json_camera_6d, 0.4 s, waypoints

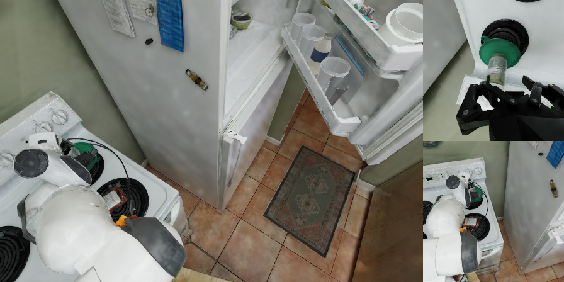R -575 69 813, -44 5 90, -50 81 -29, 87. Camera 878, 0 -55 -84
{"arm": {"position": [-0.575, 0.069, 0.813], "rotation": [0.741, 0.582, 0.335, -0.504, 0.812, -0.294], "gripper": 0.087}}

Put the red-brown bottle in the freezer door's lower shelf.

{"arm": {"position": [-0.535, 0.139, 0.776], "rotation": [0.974, 0.151, 0.171, -0.091, 0.944, -0.316], "gripper": 0.087}}
